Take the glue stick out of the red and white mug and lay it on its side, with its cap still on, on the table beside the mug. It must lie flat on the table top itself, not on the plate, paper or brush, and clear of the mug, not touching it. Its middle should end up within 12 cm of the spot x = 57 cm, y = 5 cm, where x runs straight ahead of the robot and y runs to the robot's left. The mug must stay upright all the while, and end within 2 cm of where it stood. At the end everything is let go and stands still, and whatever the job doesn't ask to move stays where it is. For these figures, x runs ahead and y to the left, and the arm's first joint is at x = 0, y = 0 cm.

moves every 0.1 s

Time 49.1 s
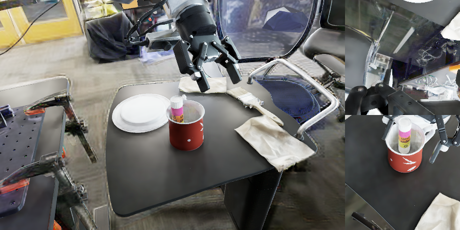C538 R524563352532565431579522557089e440427357

R487503507500503497500
R474506514500507494500
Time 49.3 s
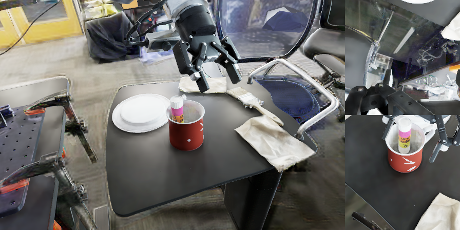C538 R523564353532565431580521557089e440427358

R473506514500507494500
R466507518499509492500
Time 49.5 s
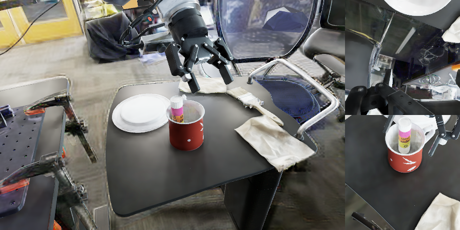C538 R519565355532564431582518554089e439427359

R463508519499510491500
R463508518499511491500
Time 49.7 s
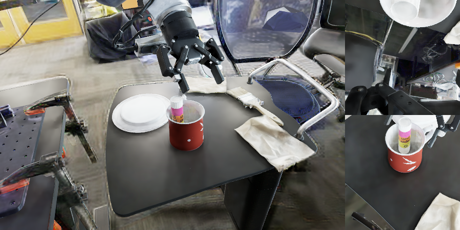C538 R514566358532563429585514551089e438427362

R462509518499511491500
R464509516499511491500
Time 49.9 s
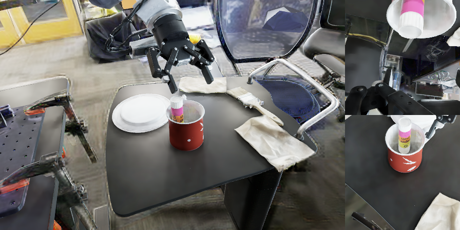C538 R509568361531562428588511547089e437428364

R468509513499510492500
R473507511499509493500
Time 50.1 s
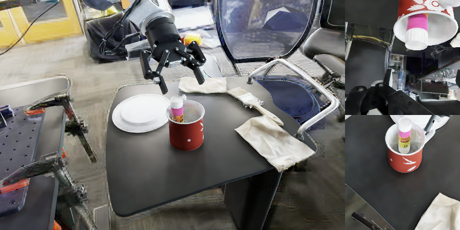C538 R504570363530560426590507543089e437429367

R482505507499507495500
R485504505499506496500
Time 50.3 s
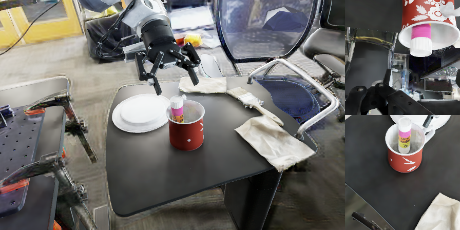C538 R501571365530560426591505541089e436430368

R488503504499506496500e495505513
R488503504499506496500e494505514
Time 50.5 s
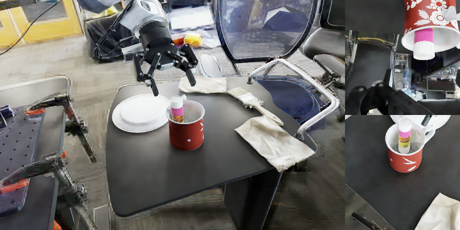C538 R500572365529559425592504539089e436430369

R489502505499505496500
R491502505499504497500
